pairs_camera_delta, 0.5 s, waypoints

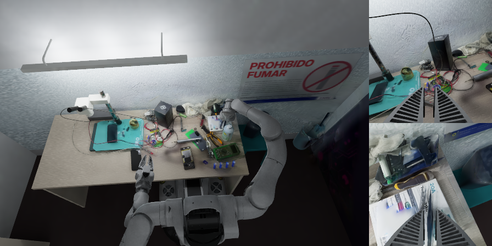R 302 -22 1537, 12 22 97, 96 24 -17, 21. L -222 208 1274, -3 -59 81, 97 19 18, 18. Camera 1367, -2 -53 -85

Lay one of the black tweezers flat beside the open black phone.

R: position x=+3 y=+14 z=+20 rotation rx=+0.0 ry=+0.4 rz=+0.2 grip=-1 | L: position x=+0 y=+0 z=+0 rotation rx=+0.0 ry=+0.1 rz=+0.1 grip=+1
